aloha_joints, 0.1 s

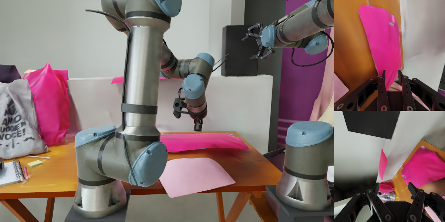R joints -88 -69 -121 -24 126 69, 467 -267 470, 66 59 -47, -35 -31 -88, 88. L joints -124 -101 -110 -191 -104 76, 410 -55 148, 74 -19 -64, 62 -15 77, 40. Camera -734 139 447, 98 -4 -20, -4 -100 -1
[-2.164, -1.762, -1.925, -3.330, -1.807, 1.334, 0.45, -1.532, -1.197, -2.113, -0.427, 2.197, 1.201, 1.00]

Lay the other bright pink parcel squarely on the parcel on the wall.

[-2.213, -1.928, -1.845, -3.370, -1.826, 1.259, 0.45, -1.532, -1.198, -2.112, -0.426, 2.197, 1.201, 1.00]
